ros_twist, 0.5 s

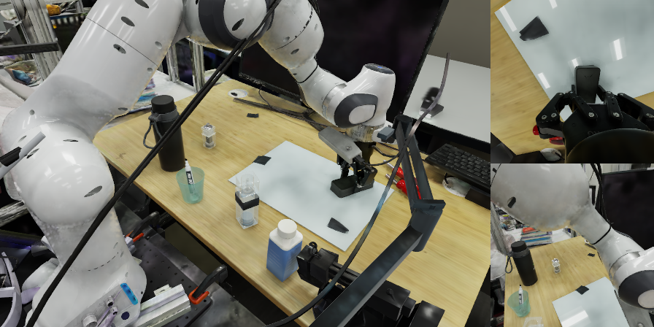R 645 -206 24, -3 0 -100, 43 90 -1, 55. Camera -95 -460 645, 59 53 -60, 67 -74 0

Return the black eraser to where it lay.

twist: {linear: {x: -0.001, y: 0.000, z: 0.001}, angular: {x: -0.01, y: 0.00, z: 0.01}}
gripper: {position: 0.078}
